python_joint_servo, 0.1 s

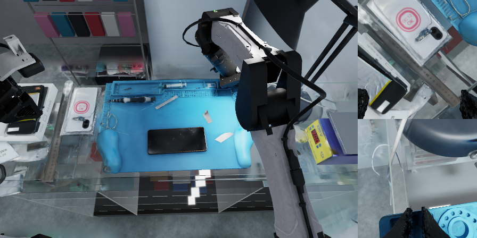R joints 13 157 141 -89 37 114, 473 -224 19, -7 -63 -78, -99 12 -1, 11. L joints 23 99 87 -71 14 66, 327 325 156, 19 -19 -96, -70 -71 0, 86. Camera 54 -2 561, 48 -3 -87, -3 -100 2
right.servo_j([0.225, 2.739, 2.468, -1.550, 0.645, 1.996])
right.gripper.move(0.011)
left.servo_j([0.400, 1.731, 1.513, -1.246, 0.252, 1.157])
left.gripper.move(0.086)

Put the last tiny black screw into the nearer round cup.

right.servo_j([0.232, 2.738, 2.473, -1.547, 0.640, 1.993])
right.gripper.move(0.010)
